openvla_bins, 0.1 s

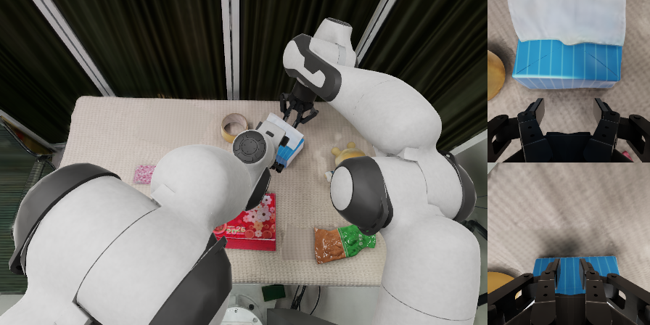R 154 -132 960, -27 68 68, 83 52 -20, 25. L 66 -9 911, 17 7 98, 84 52 -18, 60. Camera 878, 5 -39 -92

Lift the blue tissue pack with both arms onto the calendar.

125 133 127 128 128 127 74 131 123 129 128 128 128 180
